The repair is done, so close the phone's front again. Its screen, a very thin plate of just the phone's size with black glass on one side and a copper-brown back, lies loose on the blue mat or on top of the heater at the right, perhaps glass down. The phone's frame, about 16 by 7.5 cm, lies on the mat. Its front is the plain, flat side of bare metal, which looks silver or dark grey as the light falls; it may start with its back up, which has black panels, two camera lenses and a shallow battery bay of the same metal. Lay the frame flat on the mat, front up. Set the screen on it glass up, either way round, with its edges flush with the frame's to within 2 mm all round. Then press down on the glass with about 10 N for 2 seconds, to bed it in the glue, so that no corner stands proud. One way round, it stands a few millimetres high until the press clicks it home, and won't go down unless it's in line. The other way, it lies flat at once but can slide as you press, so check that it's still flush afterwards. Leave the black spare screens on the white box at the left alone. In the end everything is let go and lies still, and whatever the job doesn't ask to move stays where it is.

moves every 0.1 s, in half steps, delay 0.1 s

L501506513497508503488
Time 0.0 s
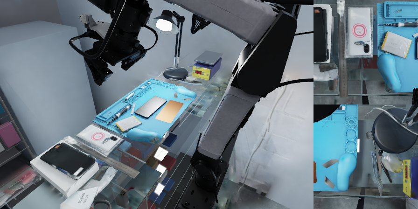C534 R542552478459588523552502585094 L468552366462588527555499583094

L500512526494518509488
L516536561490536509494
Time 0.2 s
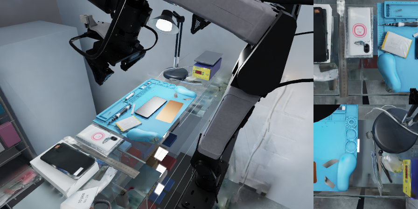C534 R542552478459588523552502585094 L468553367462589527557500582086

L530552586487552512500
L551564609486566514500
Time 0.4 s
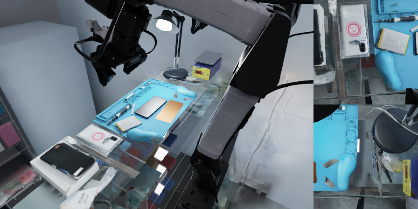C534 R542552478459588523552502585094 L470558372466590527564502576083

L560566619486572514500
L566568624487574516500
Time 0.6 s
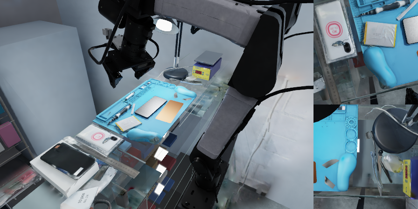C534 R542552478459588523552502585094 L476565381472592528578505562083

L566570624487576516500
L568580625486576514500
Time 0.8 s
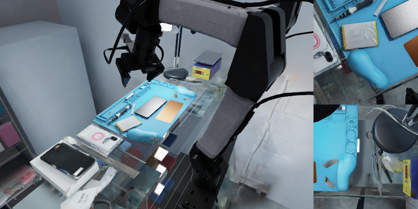C534 R542552478459588523552502585094 L483571391476592531589508544083

L568590625484578513500
L571594622484578513500
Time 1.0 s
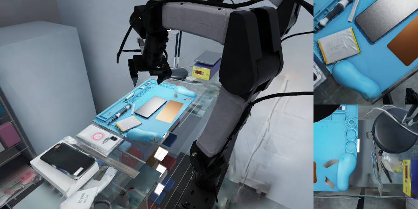C534 R542552478459588523552502585094 L490578401482593531597511523083

L577594620486580514500
L579592614487578512500
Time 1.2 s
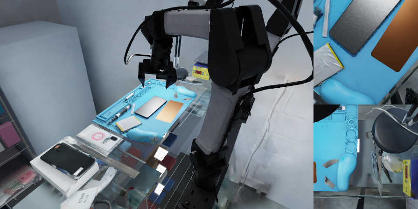C534 R542552478459588523552502585094 L497586410487595529599513501083

L582592607485576511500
L573584590485566509500
